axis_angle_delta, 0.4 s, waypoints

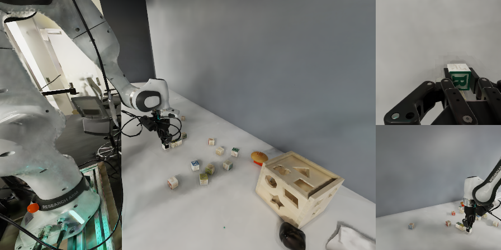R 408 73 31, -2 0 -100, -2 100 0, 30. Camera 163 -496 450, 52 73 -45, 81 -59 -4

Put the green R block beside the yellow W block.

position: 1.4 0.1 -0.5; rotation: 0.07 -0.84 -0.54 1.6; gripper: 0.0
